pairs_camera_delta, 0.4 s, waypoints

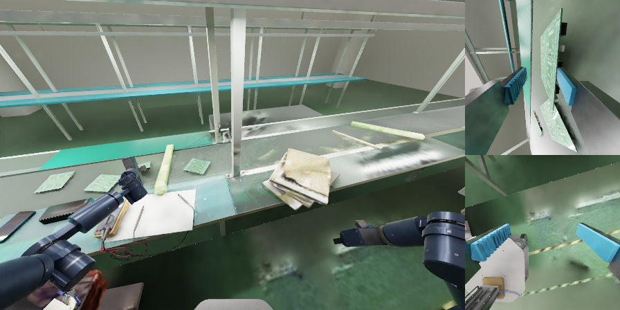R 426 312 536, -1 57 82, 100 -1 2, 92. L -571 79 890, -43 -8 90, 25 95 20, 42. Base. Camera 675, 0 -80 -61

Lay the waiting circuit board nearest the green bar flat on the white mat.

R: position x=+0 y=+0 z=+0 rotation rx=-0.1 ry=+0.1 rz=+0.0 | L: position x=-8 y=-5 z=+4 rotation rx=-0.3 ry=-0.4 rz=+0.3 grip=-37 | base forward=+0 left=+0 turn_left=+0.0
